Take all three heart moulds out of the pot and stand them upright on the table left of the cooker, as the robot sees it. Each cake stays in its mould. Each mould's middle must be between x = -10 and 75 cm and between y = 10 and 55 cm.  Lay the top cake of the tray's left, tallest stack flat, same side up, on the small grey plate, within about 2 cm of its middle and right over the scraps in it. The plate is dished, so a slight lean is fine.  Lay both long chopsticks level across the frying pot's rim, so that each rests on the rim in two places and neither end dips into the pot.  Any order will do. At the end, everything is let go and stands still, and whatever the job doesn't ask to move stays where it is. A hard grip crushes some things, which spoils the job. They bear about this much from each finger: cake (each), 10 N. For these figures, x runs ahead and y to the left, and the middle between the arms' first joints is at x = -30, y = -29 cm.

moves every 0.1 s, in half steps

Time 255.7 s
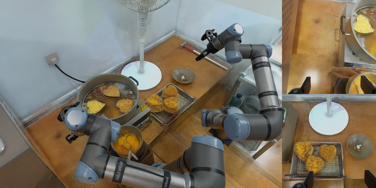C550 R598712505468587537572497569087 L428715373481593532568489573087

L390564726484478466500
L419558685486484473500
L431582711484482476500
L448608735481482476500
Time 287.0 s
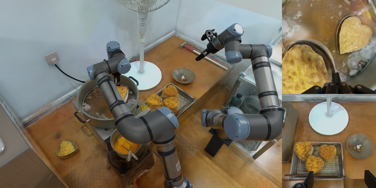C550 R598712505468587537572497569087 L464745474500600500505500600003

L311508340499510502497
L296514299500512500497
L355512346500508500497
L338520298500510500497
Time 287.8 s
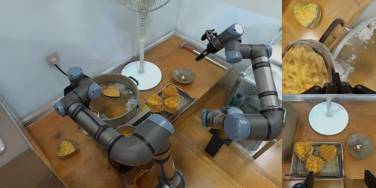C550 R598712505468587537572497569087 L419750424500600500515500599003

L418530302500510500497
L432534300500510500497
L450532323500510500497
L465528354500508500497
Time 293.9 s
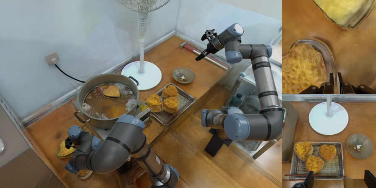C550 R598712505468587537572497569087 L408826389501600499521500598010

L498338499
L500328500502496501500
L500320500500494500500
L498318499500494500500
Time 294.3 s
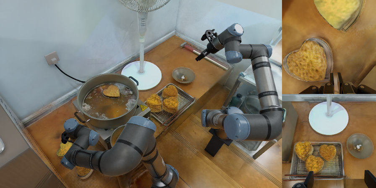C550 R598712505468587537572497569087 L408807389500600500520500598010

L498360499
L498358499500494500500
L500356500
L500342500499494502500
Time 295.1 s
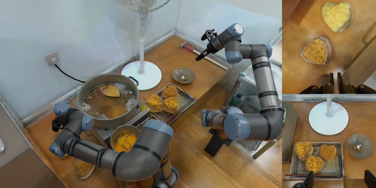C550 R598712505468587537572497569087 L407769389500600499515501599010

L501358498502494501500
L501356498
L501342498502494501500
L501372498
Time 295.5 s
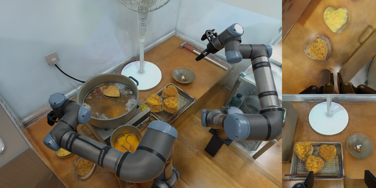C550 R598712505468587537572497569087 L407754389500600500514500599010

L501408498
L501446498
L500470497
L498484499
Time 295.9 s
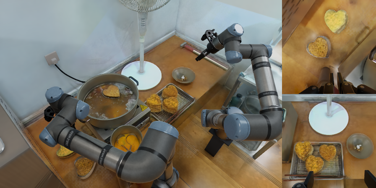C550 R598712505468587537572497569087 L408744389500600500512500599010

L498492499
hold
hold
hold
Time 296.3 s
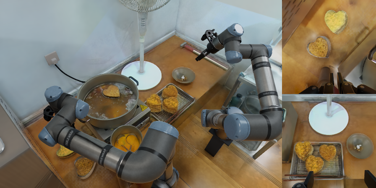C550 R598712505468587537572497569087 L407742389500600500512500599010

L500504500
L500504500
L500504500
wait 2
L501506524
L503522591
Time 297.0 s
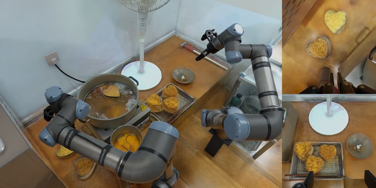C550 R598712505468587537572497569087 L407743389500600500512500599010

L514548689
L544582797
L544574763
L540558699
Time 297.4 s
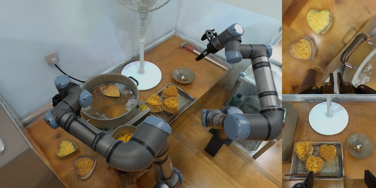C550 R598712505468587537572497569087 L410750416500600500512500599010

L578584744
L567566686
L617602756
L597580693
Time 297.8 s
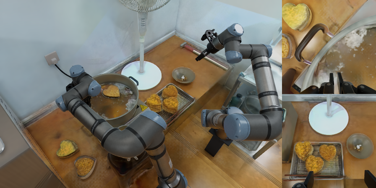C550 R598712505468587537572497569087 L420760444500600500512500599010

L640606729
L610580665
L632592673
L616578638
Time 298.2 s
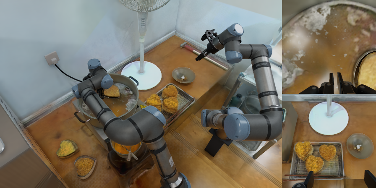C550 R598712505468587537572497569087 L436772470500600500512500599010

L584556596
L550534555
L519514521
hold
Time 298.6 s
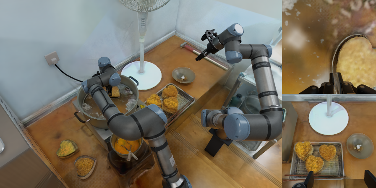C550 R598712505468587537572497569087 L446779481500600500512500599010

L491494490
L486490486
L486490486
L487490487
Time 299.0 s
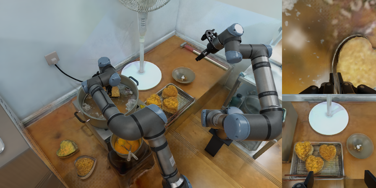C550 R598712505468587537572497569087 L446779480500600500512500599010

L492492491
L497496495
hold
hold
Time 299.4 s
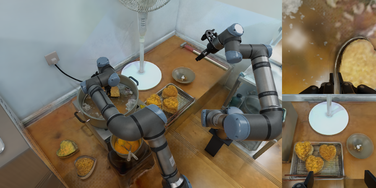C550 R598712505468587537572497569087 L444777479500600500512500599010

L505502504
L505502504
L505502504
L503502503
L502502504
hold
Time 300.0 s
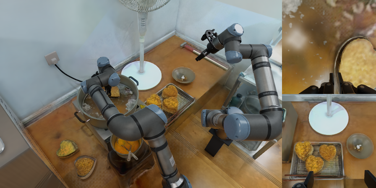C550 R598712505468587537572497569087 L445777479500600500512500599010

hold
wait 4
L499506494
L499512489500502500500
L499520489
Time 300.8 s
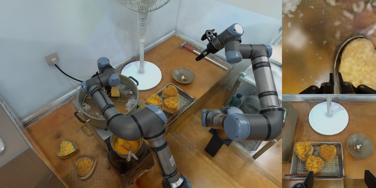C550 R598712505468587537572497569087 L445779479500600500513500599010

L498522490
L497516495
L497518497
L497516497
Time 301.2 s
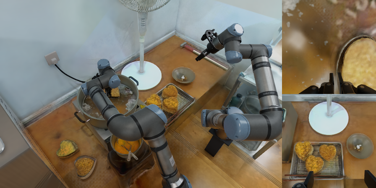C550 R598712505468587537572497569087 L445781478500600500513500599010

L498516499
L498518499
L498518499
L498518499
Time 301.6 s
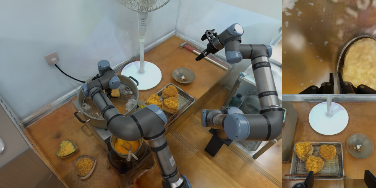C550 R598712505468587537572497569087 L445783478500600500513500599010

L498518499
L498512499
L498508499
L497506503
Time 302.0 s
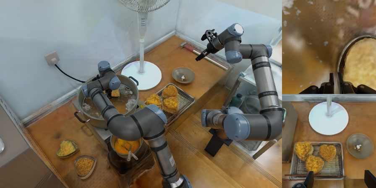C550 R598712505468587537572497569087 L445784478500600500513500599010

L498504506
L498502509
L499500510
L501500506
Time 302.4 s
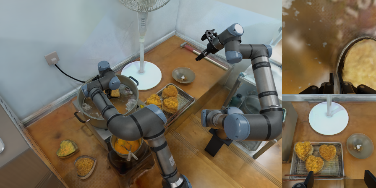C550 R598712505468587537572497569087 L444785479500600500513500599010

L502500504
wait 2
L502502501
L502504501
L500506500
L500508500
L500508500
L500510500
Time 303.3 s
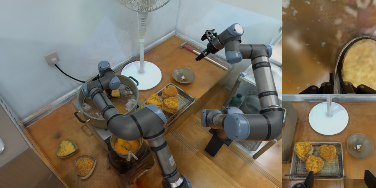C550 R598712505468587537572497569087 L445786479500600500513500599010

L500510500
L500510500
L500510500
L500510500
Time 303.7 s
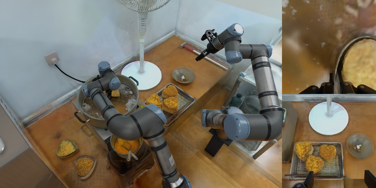C550 R598712505468587537572497569087 L445787479500600500513500599010

L500510500
L500508500
L500506500
L500504500
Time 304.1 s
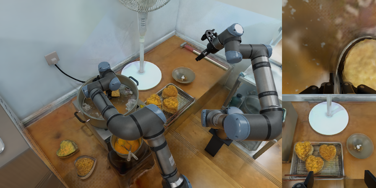C550 R598712505468587537572497569087 L445787479500600500513500599010

hold
hold
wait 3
L500500500500500500489
L498498499500500500489
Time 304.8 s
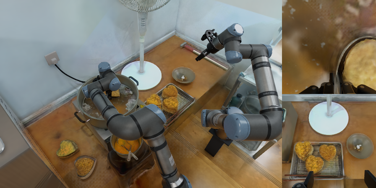C550 R598712505468587537572497569087 L445788479500600500513500599010

L498498499500500500489
L500496497
L500496497
L500496497
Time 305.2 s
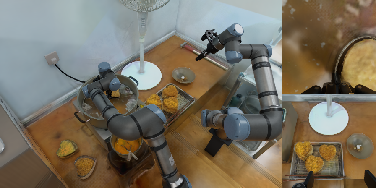C550 R598712505468587537572497569087 L445788479500600500513500599004

L501478498
L500460500
L498418499
L497380500
L493366468500514500496
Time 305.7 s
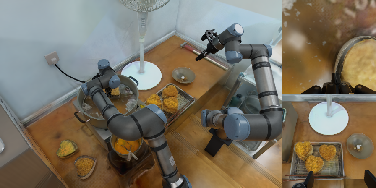C550 R598712505468587537572497569087 L445780479500600499513501599004

L489364439500526500496
L483374405500540500496
L478384383500548500496
L478394367500554500496
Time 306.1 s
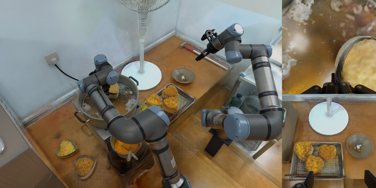C550 R598712505468587537572497569087 L443765469500600499527501596004

L477398359500556500496
L475400355500558500496
L477400353500558500496
L475400352500558500496
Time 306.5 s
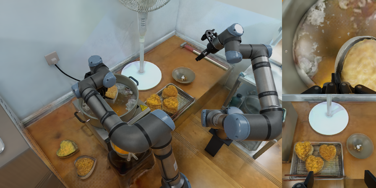C550 R598712505468587537572497569087 L440753452500600499550500587004

L475400352500558500496
L483424387500544500496
L489448423500530500496
L493470455500516500496
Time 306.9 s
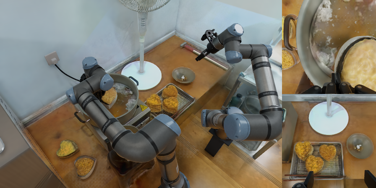C550 R598712505468587537572497569087 L438744439500600499565500576004

L496484476500508500496
L497492487
L499496494
hold
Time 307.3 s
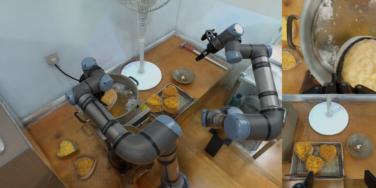C550 R598712505468587537572497569087 L438742436500600499568500574004

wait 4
L497502497
L489504488500504500496
L477506471500508500496
L464510449502516501496
L452512426502522501496
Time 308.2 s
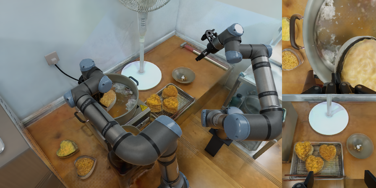C550 R598712505468587537572497569087 L436743433500600499570500572004

L442518405502528501496
L433522384500532500496
L430528366500538500496
L429532347500542500496
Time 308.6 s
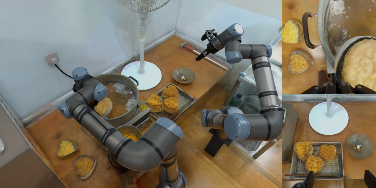C550 R598712505468587537572497569087 L429745422500600500577500564004

L432536332500546500496
L438542321500550500496
L446546312500552500496
L455550307500554500496
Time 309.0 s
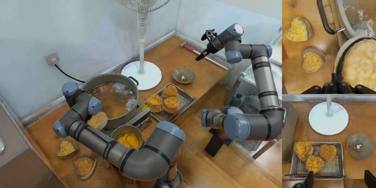C550 R598712505468587537572497569087 L420750398500600499589500545004

L467554306502554501496
L478558307502554501496
L490560312502554501496
L499562320500552500496
